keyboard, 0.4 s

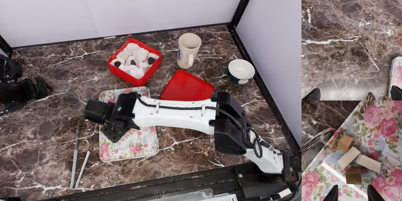R -123 664 247, -23 95 21, 66 -1 75, 40. L -387 575 336, 13 88 46, 91 -29 29, 95. Camera 716, 0 88 48, 100 0 0

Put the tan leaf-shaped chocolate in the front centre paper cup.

R> a5 f18 w2 q2
